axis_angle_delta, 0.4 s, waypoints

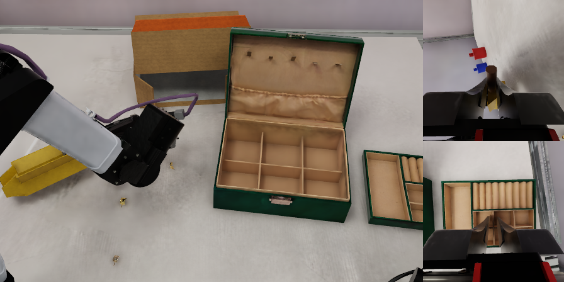R 247 -400 25, 76 -11 -64, -12 -99 2, 18. L 340 219 56, 79 46 -40, -31 -25 -92, 18. Camera -246 -5 699, 67 0 -74, 1 -100 1

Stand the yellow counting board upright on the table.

right position: 0.0 0.0 0.0; rotation: -0.59 -0.39 0.71 0.1; gripper: 2.0
left position: -0.5 0.5 -1.2; rotation: 0.28 -0.74 0.60 2.5; gripper: 0.5
